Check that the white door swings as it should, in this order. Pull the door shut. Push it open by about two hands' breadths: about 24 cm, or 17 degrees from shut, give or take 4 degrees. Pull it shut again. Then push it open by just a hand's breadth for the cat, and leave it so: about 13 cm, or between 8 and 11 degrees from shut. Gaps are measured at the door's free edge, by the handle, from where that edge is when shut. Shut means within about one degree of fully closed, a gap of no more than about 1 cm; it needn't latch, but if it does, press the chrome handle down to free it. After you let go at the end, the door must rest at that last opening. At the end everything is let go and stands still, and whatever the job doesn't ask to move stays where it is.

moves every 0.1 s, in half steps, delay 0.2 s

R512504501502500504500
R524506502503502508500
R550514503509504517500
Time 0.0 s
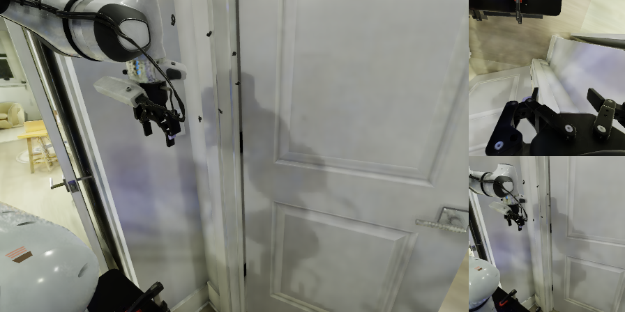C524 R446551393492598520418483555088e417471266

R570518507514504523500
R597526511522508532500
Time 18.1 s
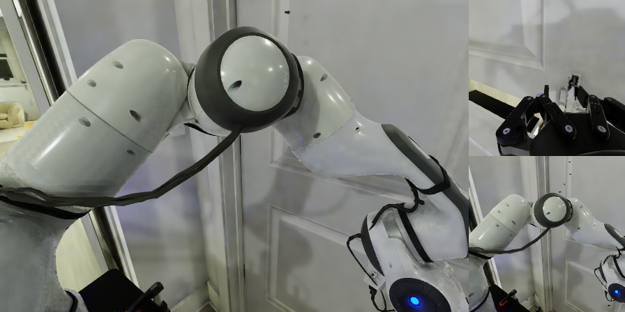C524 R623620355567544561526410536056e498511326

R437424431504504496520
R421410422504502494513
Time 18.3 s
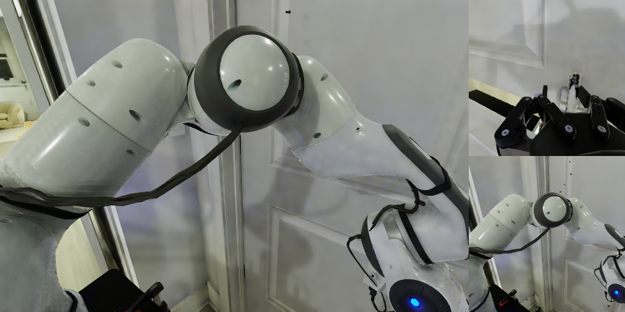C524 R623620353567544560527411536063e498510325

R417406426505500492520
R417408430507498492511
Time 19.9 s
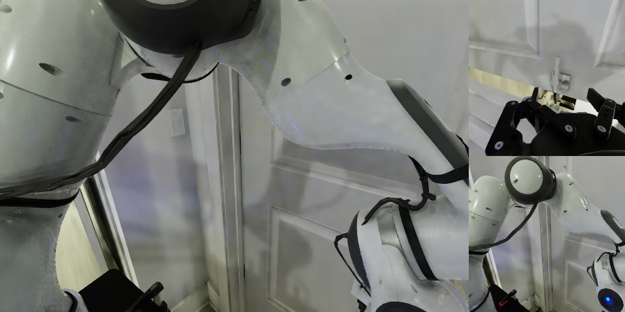C524 R605604337568542560524410535088e486489315

R506506502
R506506502
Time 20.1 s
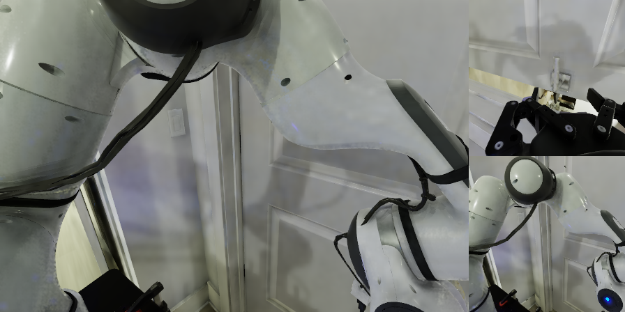C524 R605604337568541560524409535088e486489315

R504506502
R504508502
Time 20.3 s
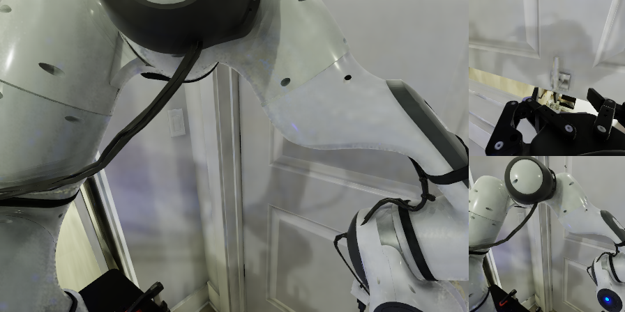C524 R606604337569541560524409534088e486489315

R504506500
R504506498
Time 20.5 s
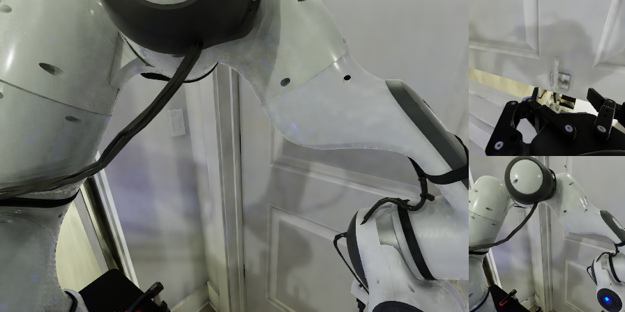C524 R605604337569541560524409534088e486489316

R506502498
R506500498
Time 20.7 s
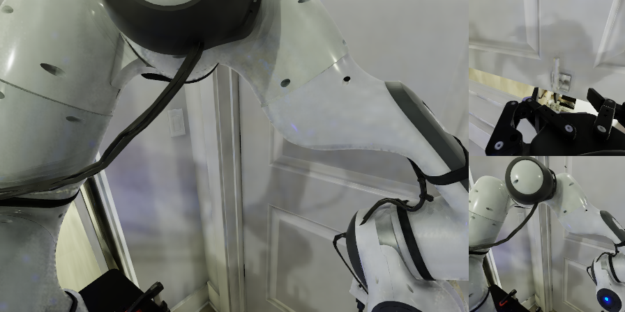C524 R605605337568541560525409534088e486490316

R506500498
R504500498
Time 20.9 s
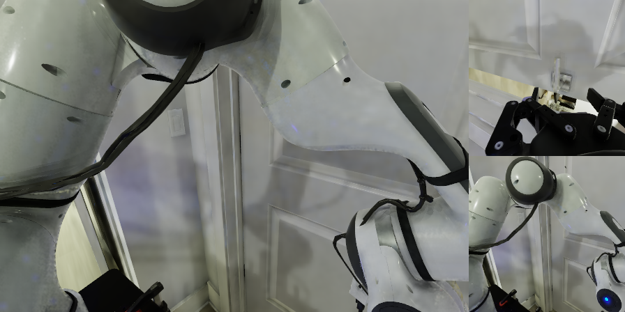C524 R605605337568542560525409535088e486490316

hold
hold
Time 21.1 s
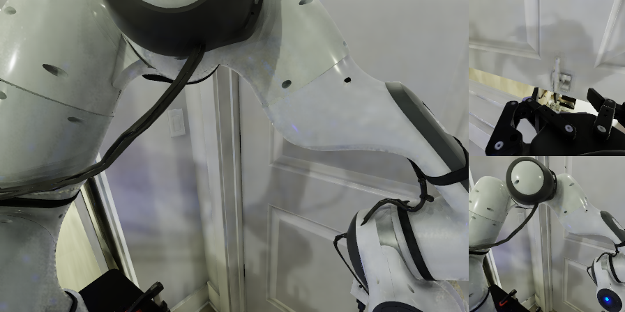C524 R606605337568541560524409535088e486490316

hold
hold
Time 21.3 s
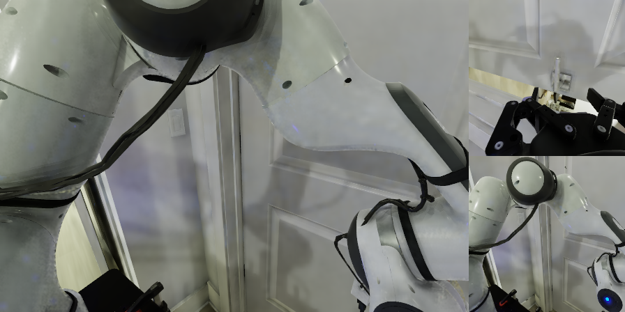C524 R606605337568541560524409535088e487490316

hold
hold
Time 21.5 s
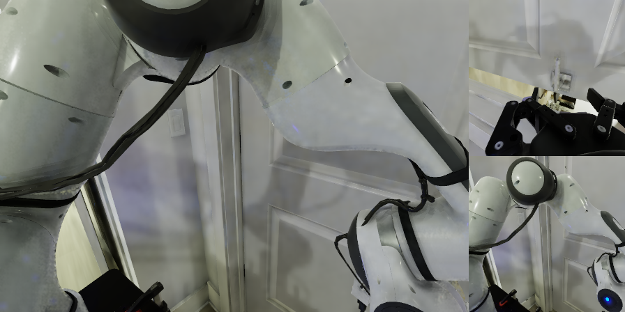C524 R606605337569541560524409535088e487490316

hold
hold
